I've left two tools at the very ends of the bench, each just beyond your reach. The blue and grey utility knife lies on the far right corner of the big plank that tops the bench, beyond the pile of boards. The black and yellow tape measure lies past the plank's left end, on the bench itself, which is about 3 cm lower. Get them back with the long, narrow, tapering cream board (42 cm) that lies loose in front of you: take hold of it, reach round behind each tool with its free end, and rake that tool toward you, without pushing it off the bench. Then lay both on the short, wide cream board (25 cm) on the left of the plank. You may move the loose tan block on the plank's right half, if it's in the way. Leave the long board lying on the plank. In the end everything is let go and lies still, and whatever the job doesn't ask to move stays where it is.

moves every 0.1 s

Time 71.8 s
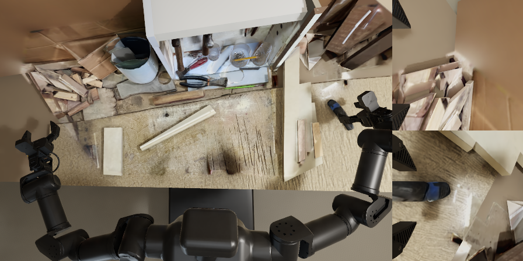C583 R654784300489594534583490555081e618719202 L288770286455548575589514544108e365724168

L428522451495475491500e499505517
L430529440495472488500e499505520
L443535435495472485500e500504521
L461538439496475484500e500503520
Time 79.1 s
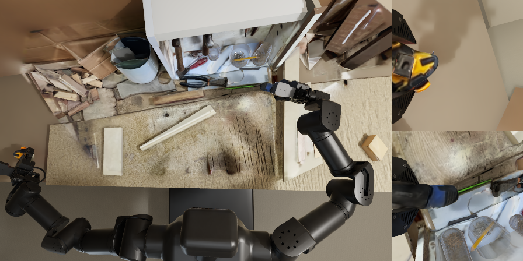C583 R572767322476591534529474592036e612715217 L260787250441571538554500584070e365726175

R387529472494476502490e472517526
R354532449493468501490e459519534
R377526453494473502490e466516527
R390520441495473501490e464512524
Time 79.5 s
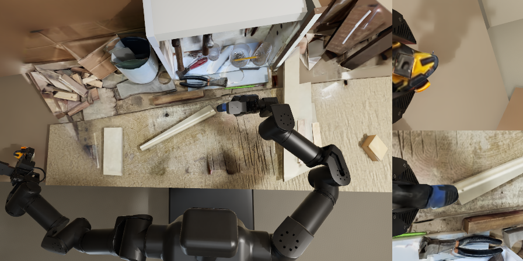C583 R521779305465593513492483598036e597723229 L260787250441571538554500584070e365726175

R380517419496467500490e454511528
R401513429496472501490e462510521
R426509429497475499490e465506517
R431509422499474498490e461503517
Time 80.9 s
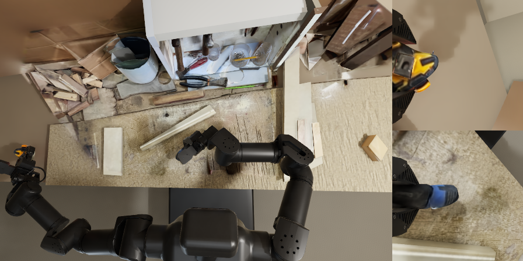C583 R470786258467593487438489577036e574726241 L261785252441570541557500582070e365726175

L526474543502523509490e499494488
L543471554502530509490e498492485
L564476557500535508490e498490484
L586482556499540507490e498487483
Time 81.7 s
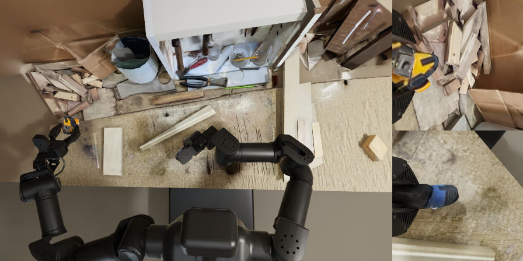C583 R470786258467593487438489577036e574726241 L333775287506565576598509485070e364717163

L617518482492538496490e499485490
L598515474492532496490e499486492
L573511475494524497490e499489495
L544506483496514498490e499493497
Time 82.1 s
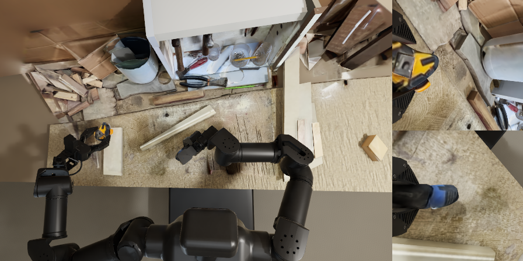C583 R470786258467593487438489577036e574726241 L369781278537570560585501447070e363712160

L517503492498505499490e500497499
L503501498
hold
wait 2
R500506501 L499506499
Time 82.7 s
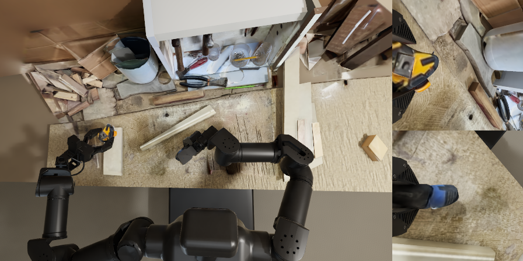C583 R470786258467593487437489577036e574727241 L371781276539571559583500445070e363712160

R500512501 L499512499
R500516500 L499516499
R500516500 L499516499500501500490
R500516500 L499515500
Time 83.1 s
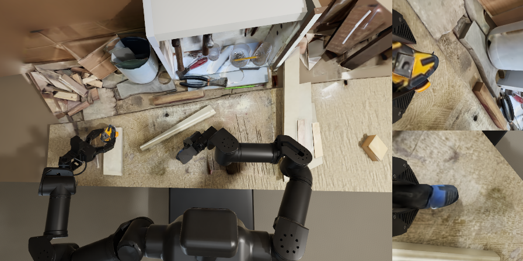C583 R470792258467593487437489577036e573728240 L371787276540571559583500444070e363712161

R500516500 L498516499
R500512500 L498511500
R500509500 L499508500
R500508501 L500507501
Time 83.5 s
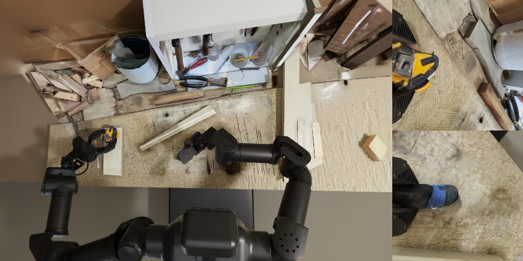C583 R470796258467593487437489577036e573730239 L371792276540571558583500444070e363713162

R500506500500500500535 L500504501500500500539
R500503500500500500535 L499501501500500500539
R500501500500501500532 L499500501500500500535
R500501501500501500515 L499501500500500500520
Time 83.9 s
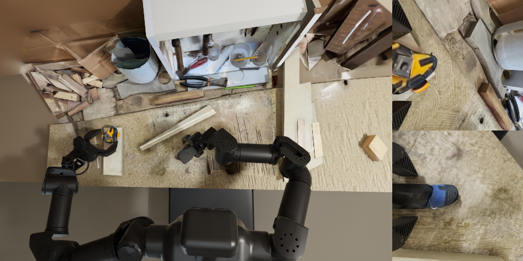C583 R470797258467594487438489577068e573730239 L371792276540571559583500444105e363713163

R500501500500500500505 L499501499500500500506
hold
hold
hold
R500495500 L500494500
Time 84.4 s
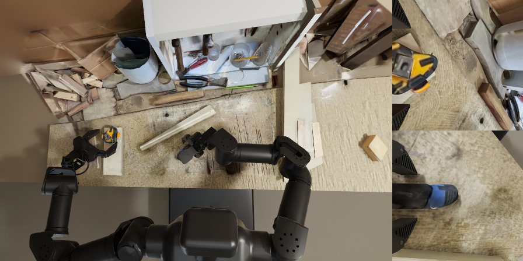C583 R470797258467594487438489577070e573730239 L371792276540571558583500444108e363713163

R500489500 L500488500
R500483501 L500484501
R500482502 L500485500
R500482501 L500485500
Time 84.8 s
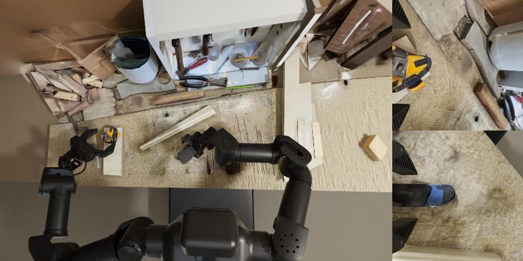C583 R469792257467593487437489577070e573729240 L371786276540571558583500444108e363712161

R500483501 L500484499
R500483502 L500484499
R501483502 L500485500
R500488501 L501491500
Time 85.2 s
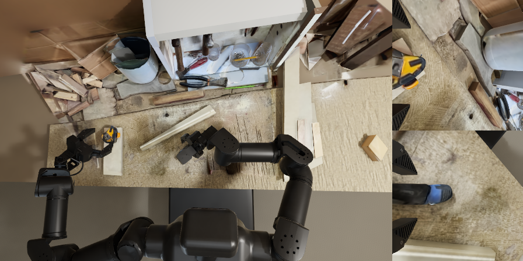C583 R469786258467593487437489577070e573726241 L371780276540571559583500444108e363712159

R500494501 L501497500
hold
hold
hold
hold
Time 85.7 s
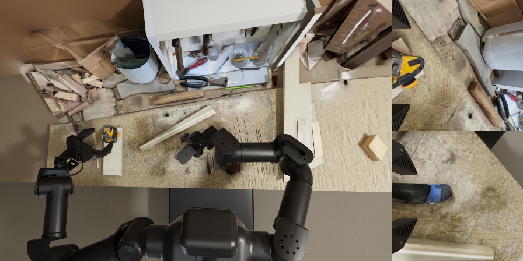C583 R469785258467593487437489577070e573726241 L371780276540571559583500444108e363711159

hold
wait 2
R505498503499501501500e505501498
R518493511497505502500e518502493
R537487522495510503500e534502485
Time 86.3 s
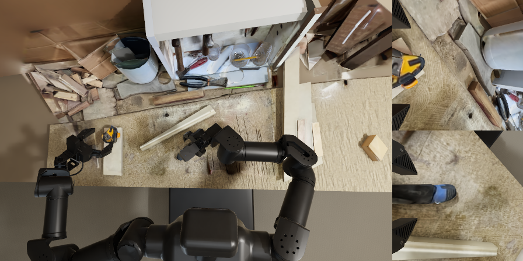C583 R474783261465593486441490580070e579726239 L371780276540571558583500444108e363711159

R557481532495514504500e548501476
R575475537496516504500e558497467
R590471535498517503500e562491459
R599468530501517501500e562485453
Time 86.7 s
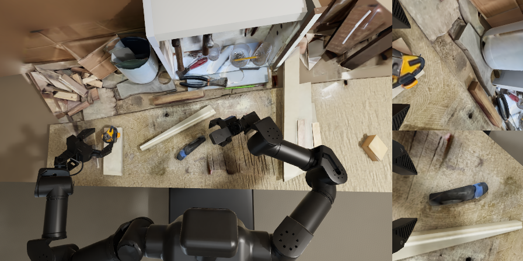C583 R500774272458590488457492590070e597724228 L371780276540571558583500444108e363711159

R601467522502515498500e556478451
R594467512503512496500e546474453
R580468505504510495500e536473458
R561474500504507495500e526476467
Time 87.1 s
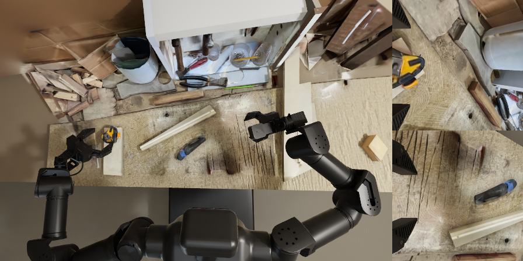C583 R538760277461592499473490596070e616715210 L371780276540571558583500444108e363711159

R536484499502504496500e514484480
R515495498e505493492
R503500498
R500501499
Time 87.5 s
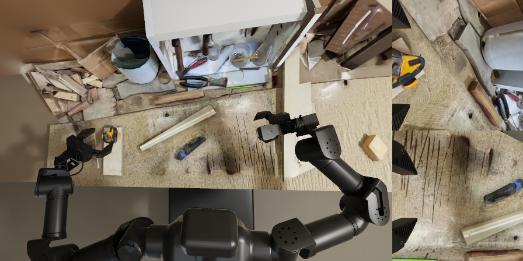C583 R547756277464593502476489597070e620710205 L371780276540571558583500444108e363711159

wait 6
L503499502e499498501
L514498507501502502500e498495504
L532497514503505505500e496490509
L552496518504508505500e494485514
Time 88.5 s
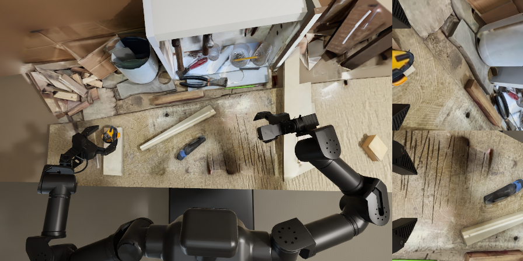C583 R547756277464593502476489597070e620710205 L379779280538571560581505442108e362709162

L571497517505510504500e493483520
L587500512505511503500e493484524
L602502502504512501500e494486528
L611501490503513498500e495490530
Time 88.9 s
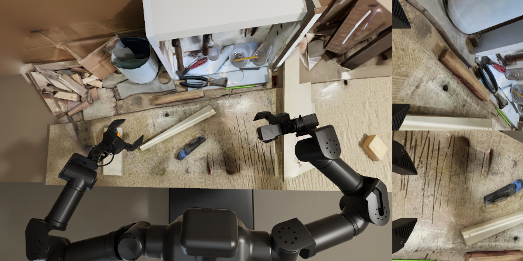C583 R547756277464593502476489597070e620710205 L408779285542568560574513434108e360703170

L615500477503512494500e497494531
L611497466501510492500e498498530
L602494457499508491500e500502528
L587490455499506491500e501505524
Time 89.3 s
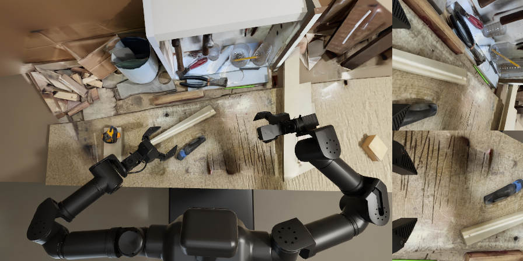C583 R547756277464593502476489597070e620710205 L455777272557561556566507425108e359702182

L571488457498505491500e502506520
L551489465497504493500e502506515
L531492478498503496500e501504509
L513497491e501502504
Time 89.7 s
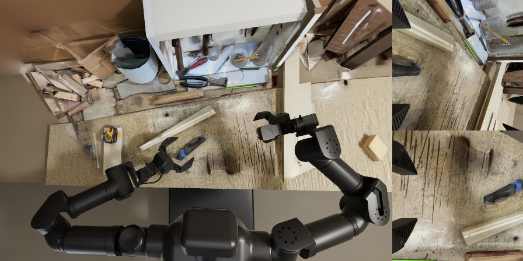C583 R547756277464593502476489597070e620710205 L472773260564558551563500422108e360704188

L503499498
hold
hold
hold
L501506500500500499464
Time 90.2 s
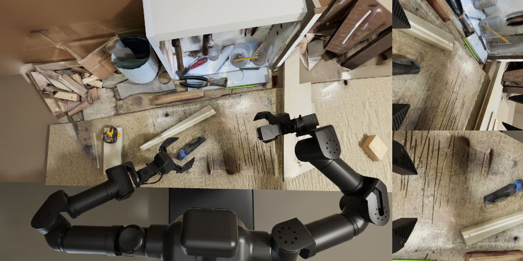C583 R547756277464593502476489597070e620710205 L472773260564558551563500422108e360704188

L501512500500500499464
L501517499499500500468
L500517499500500500481
L500516499
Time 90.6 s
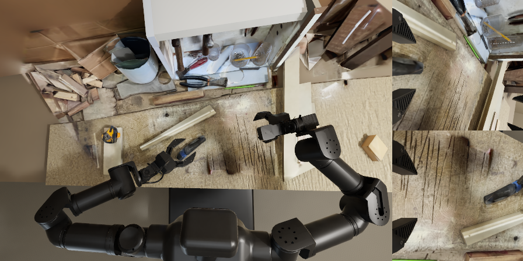C583 R547756277464593502476489597070e620710205 L473778260564557551562500422072e361706190

L500518499
L501517499
L500512499
L500512499
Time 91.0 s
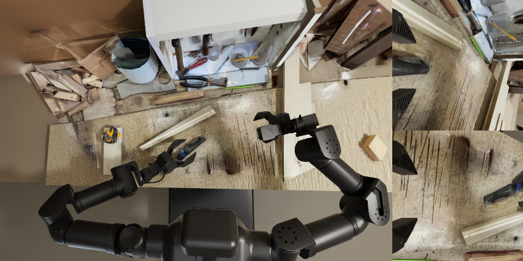C583 R547756277464593502476489597070e620710205 L473784260564557551562500422072e361709193

L501514500
L500517500
L500517500
L500517499
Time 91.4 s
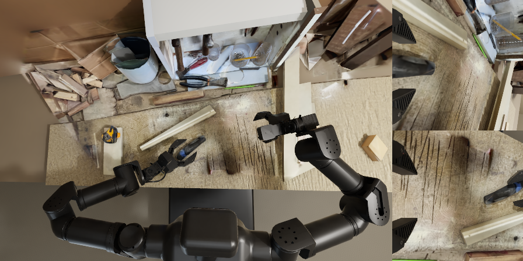C583 R547756277464593502476489597070e620710205 L473789260564557552562500422072e362711195

L500517499
L500517499
L500512499
L500509499
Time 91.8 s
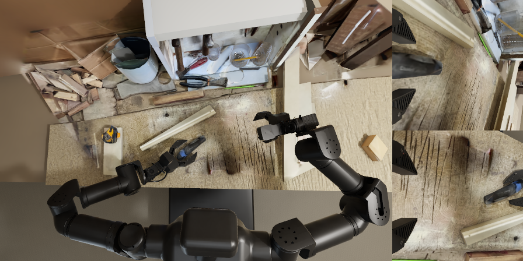C583 R547756277464593502476489597070e620710205 L473794260564557551562500422072e363713197

L500508500
L500506500500500500460
L500503499499500500460
L501501499500500500460
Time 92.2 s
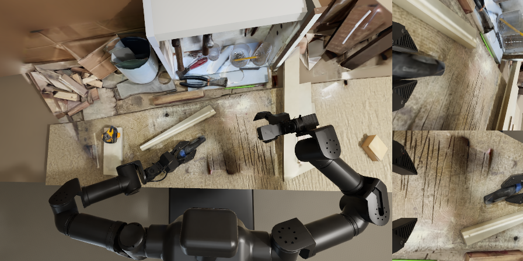C583 R547756277464593502476489597070e620710205 L473796260564557551563500422041e364714198

L501500500500500500460
L501500500500500500465
L501500500500500500465
L501500500500500500465
L501494500
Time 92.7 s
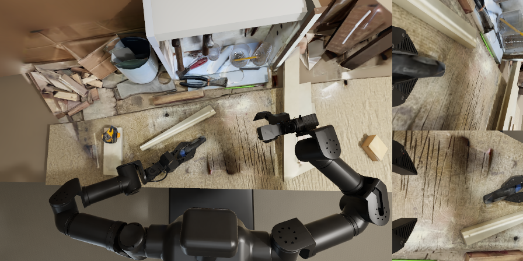C583 R547756277464593502476489597070e620710205 L473796259564557551563500422036e364714198

L500488500
L500483501
L500482502
L501482502
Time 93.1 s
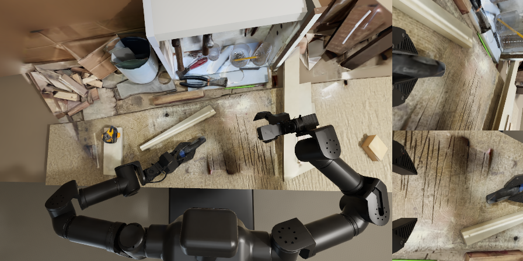C583 R547756277464593502476489597070e620710205 L473791259564558551563499422036e362712196

L500486503
L501486502
L500485502
L500482502
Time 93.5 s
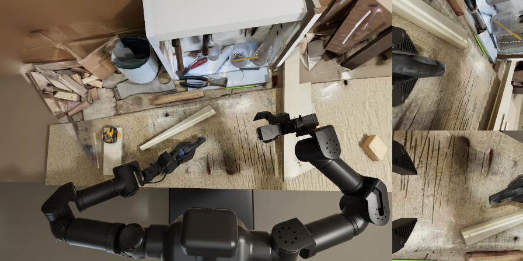C583 R547756277464593502476489597070e620710205 L473786259564558551563499422036e362710194

L500481502
L501482502
L501487502
L500493502
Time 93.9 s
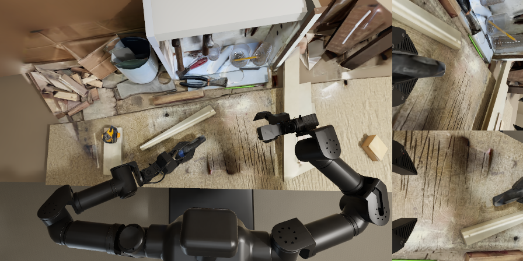C583 R547756277464593502476489597070e620710205 L473781259564557551563499422036e361708192

L500497501
L500497502
L500497502
L500498502
hold
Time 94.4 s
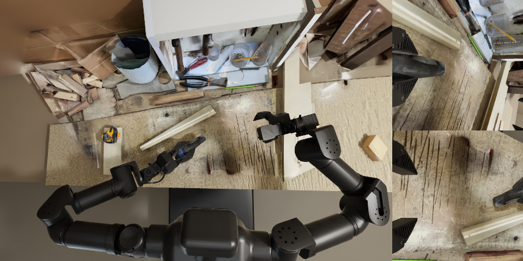C583 R547756277464593502476489597070e620710205 L473781259564557551563500422036e361707191

hold
L494500503e499498497
L479501510501498502490e498493489
L456503520502496505490e496488477
L435502526503494507490e496484465
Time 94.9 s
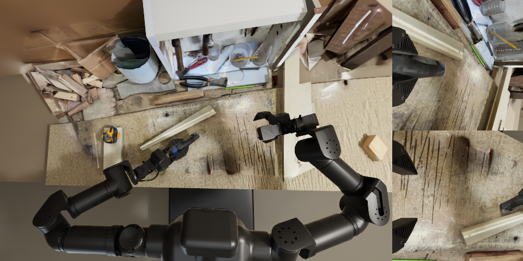C583 R547756277464593502476489597070e620710205 L462781264561559554564503424036e360704185

L415500528503491508490e498483454
L401497524503489507490e502486445
L391493515502488506490e508491438
L387491502501486504490e514498434
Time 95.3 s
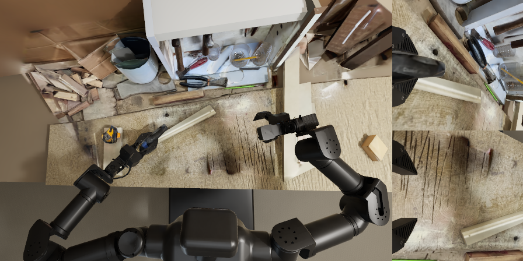C583 R547756277464593502476489597070e620710205 L423779271548562563573511433036e362699162

L391489489501485502490e521505434
L401492475500485499490e527513437
L415496464500485496490e532521442
L431501458500486494490e535525450
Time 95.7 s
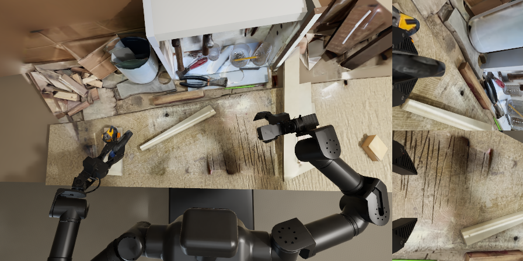C583 R547756277464593502476489597070e620710205 L386776260536561570585509448036e372704138

L450505458500488493490e534526460
L466507463500490492490e531525470
L479507471501493493490e524520480
L488506483501496496490e515513489
